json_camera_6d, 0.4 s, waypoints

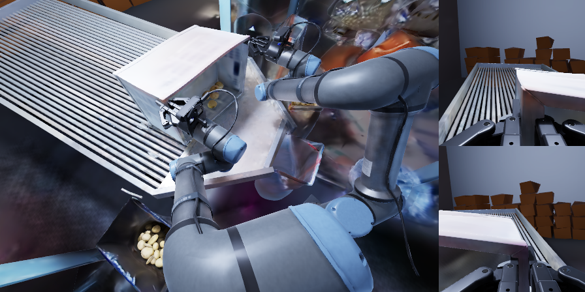R 118 -465 771, -82 -52 26, 58 -73 36, 10. L -196 -146 588, -80 -53 28, 60 -74 32, 11. Camera 800, 0 -46 -89
{"right": {"position": [0.118, -0.465, 0.771], "rotation": [0.000, -0.444, -0.896, 0.576, -0.733, 0.363], "gripper": 0.010}, "left": {"position": [-0.196, -0.146, 0.588], "rotation": [-0.034, -0.421, -0.906, 0.596, -0.736, 0.320], "gripper": 0.011}}

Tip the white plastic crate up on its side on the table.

{"right": {"position": [0.109, -0.452, 0.770], "rotation": [-0.004, -0.456, -0.890, 0.625, -0.696, 0.354], "gripper": 0.000}, "left": {"position": [-0.228, -0.150, 0.592], "rotation": [-0.034, -0.433, -0.901, 0.646, -0.697, 0.311], "gripper": 0.000}}
